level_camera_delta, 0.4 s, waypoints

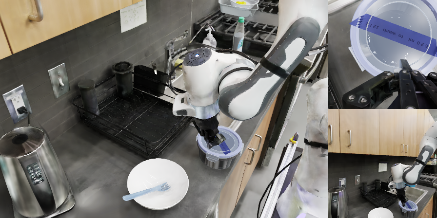R 150 633 653, 21 97 14, 56 0 -83, 0. Camera 726, 0 60 80, 100 0 0

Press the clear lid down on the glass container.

R494498502501498499500
